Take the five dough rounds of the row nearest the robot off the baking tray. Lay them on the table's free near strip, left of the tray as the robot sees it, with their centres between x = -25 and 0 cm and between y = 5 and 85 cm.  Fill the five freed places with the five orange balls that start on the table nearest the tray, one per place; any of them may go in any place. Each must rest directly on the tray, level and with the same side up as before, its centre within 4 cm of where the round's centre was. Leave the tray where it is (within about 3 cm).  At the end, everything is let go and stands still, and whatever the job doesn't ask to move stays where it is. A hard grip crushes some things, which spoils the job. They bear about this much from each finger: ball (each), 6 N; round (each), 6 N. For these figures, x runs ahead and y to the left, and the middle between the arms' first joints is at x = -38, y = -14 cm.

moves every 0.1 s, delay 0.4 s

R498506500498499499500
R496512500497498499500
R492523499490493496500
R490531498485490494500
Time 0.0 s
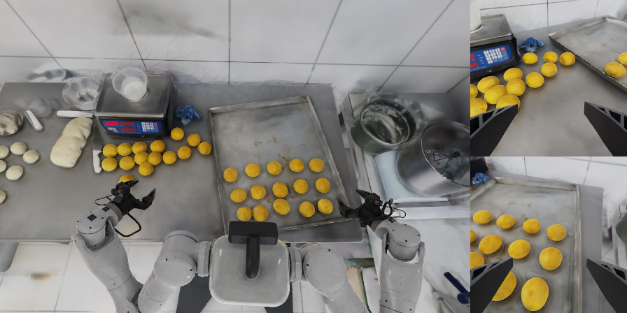C565 R614737315472559576594499535089e603704194 L411736326534559573591500458090e420738218

R488536499480486491494
R487539498477484488494
R487536500480484488500
R488534500484486489500
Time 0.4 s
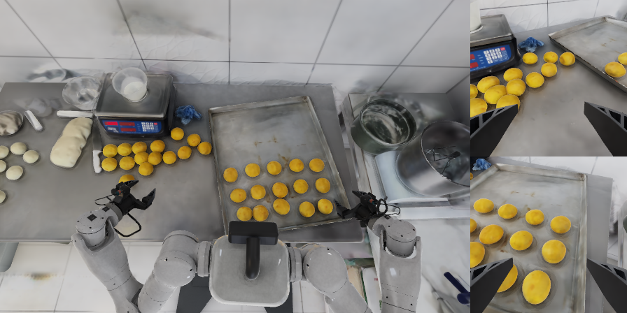C565 R612745315470569566590499543089e609700199 L411736326534559573591500458090e420738218

R491525500490492493500
R493518500495496497500
R497510499497498499500
R499504499
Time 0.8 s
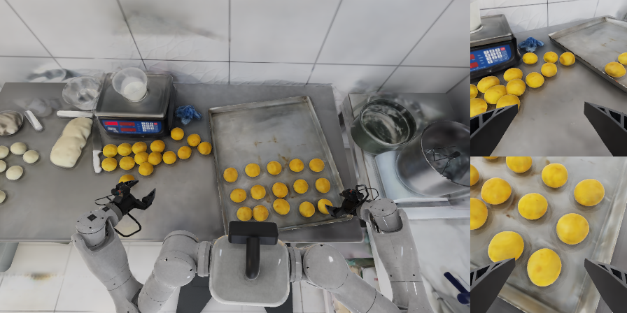C565 R607760314473589537580499561084e621693212 L411736326534559573591500458090e420738218

hold
hold
hold
R501505500
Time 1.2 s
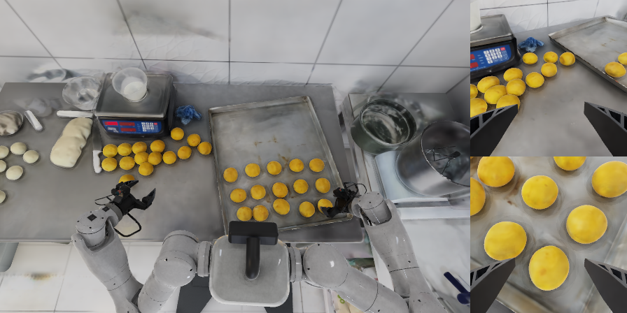C565 R605765314474591531577500564084e625692218 L411736326534559573591500458090e420738218

R500510500
R500519500
R499524499
R499525498
R499522499
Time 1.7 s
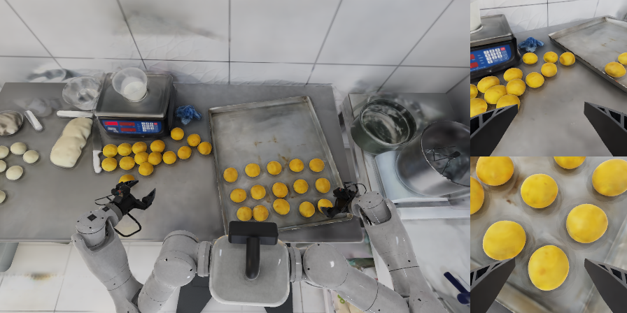C565 R606766315474591531577500564084e626692219 L411736326534559573591500458090e420738218

R499517499
R499514499
R499509499
R499506499
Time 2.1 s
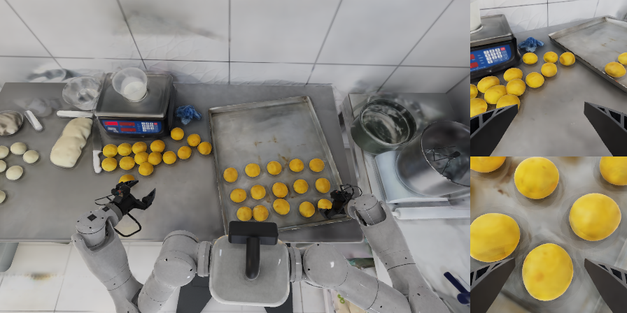C565 R606776315475592531577500564084e626692220 L411736326534559573591500458090e420738218

R499503500500500500479
R499501500500500500479
R499500500500500500489
hold
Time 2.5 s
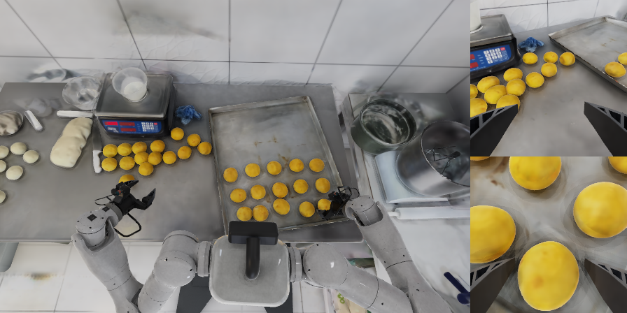C565 R606779315474592531577500564084e627693222 L411736326534559573591500458090e420738218

hold
hold
R499498500
R499495500
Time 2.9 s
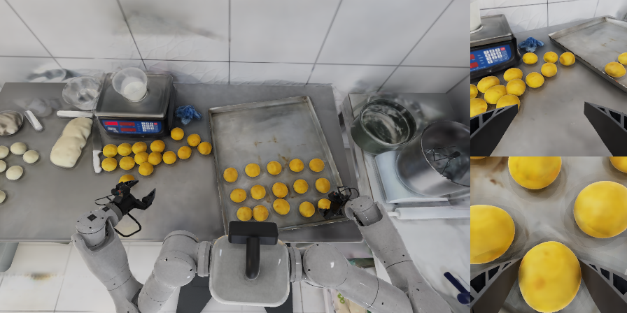C565 R606780315475592531577500564066e627693222 L411736326534559573591500458090e420738218

R500484500
R501476501
R502471502
R501469502
R502476503
R502484503
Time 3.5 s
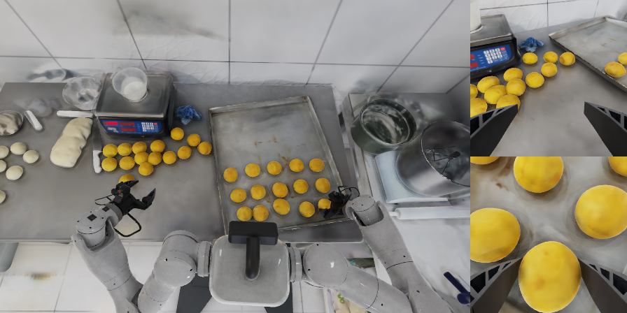C565 R605776314474592530577501564066e627692221 L411736326534559573591500458090e420738218

R501492501e499494498
R501496501e499494499
hold
R501498501
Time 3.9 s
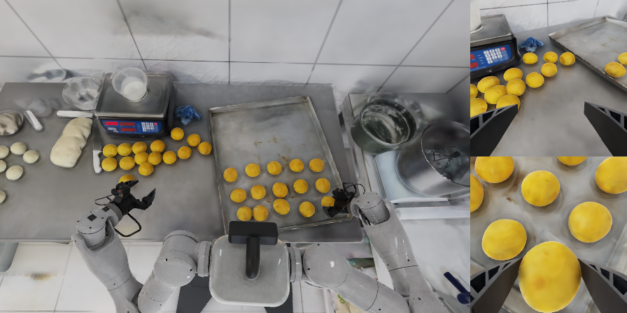C565 R605766314474592530577501564066e625692219 L411736326534559573591500458090e420738218

hold
hold
hold
hold
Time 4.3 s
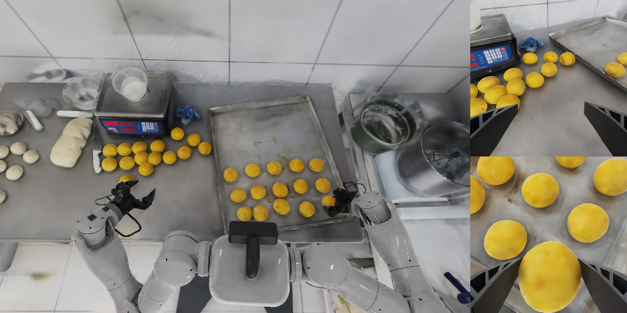C565 R605765314474592530577500564066e625690218 L411736326534559573591500458090e420738218

hold
R494500504
R489499507
R474498516
R462497522500498500500
R447496528501496500500
R439495531501496500500
